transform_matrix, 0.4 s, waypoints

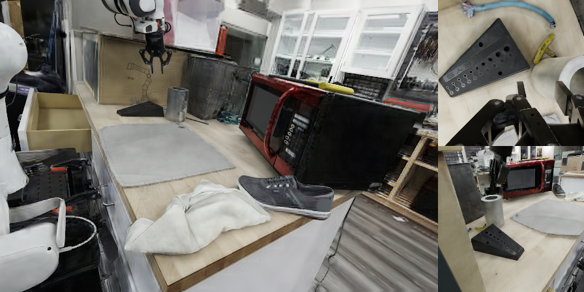R 540 319 219, 23 21 -95, 92 -37 14, 38. Camera 134 -662 310, 61 70 -37, 78 -60 18
matrix: 0.325 0.916 0.234 0.540 0.904 -0.374 0.209 0.319 0.279 0.143 -0.950 0.219; gripper: 0.038

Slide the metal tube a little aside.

matrix: 0.683 0.706 0.188 0.639 0.703 -0.705 0.097 0.347 0.200 0.066 -0.977 0.194
